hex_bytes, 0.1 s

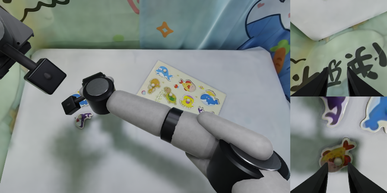R -107 577 206, 0 100 -1, -48 1 88, 28. L -243 294 184, -37 91 19, -45 0 -89, 27. Camera 607, 6 93 38, 100 -6 0

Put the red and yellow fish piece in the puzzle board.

80B7FA81B800800800AF2800800800800800800AF4
